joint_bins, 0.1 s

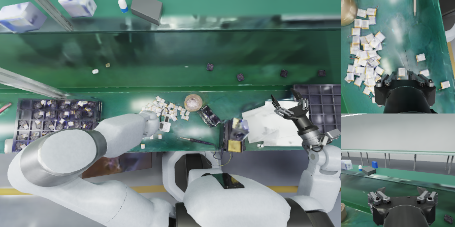R joints -96 62 70 135 40 -36 -28, 420 -318 251, 93 27 -25, 28 -96 0, 90. L joints 112 56 -38 -121 -47 19 19, 314 258 12, -1 -1 -100, -96 27 1, 29. Camera 280 170 931, 11 -1 -99, -6 -100 0

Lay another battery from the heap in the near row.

128 128 128 128 128 128 128 255 128 128 128 127 129 129 127 29
